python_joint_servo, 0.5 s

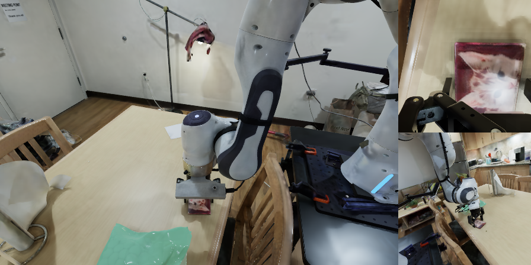R joints 11 45 3 -124 -10 168 97, 500 141 3, -1 0 -100, 96 26 -1, 88. Camera 384 535 596, 23 -78 -59, -96 -28 0
arm.servo_j([0.200, 0.786, 0.046, -2.166, -0.174, 2.933, 1.689])
arm.gripper.move(0.088)

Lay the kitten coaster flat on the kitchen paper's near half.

arm.servo_j([0.198, 0.775, 0.046, -2.181, -0.180, 2.944, 1.682])
arm.gripper.move(0.035)
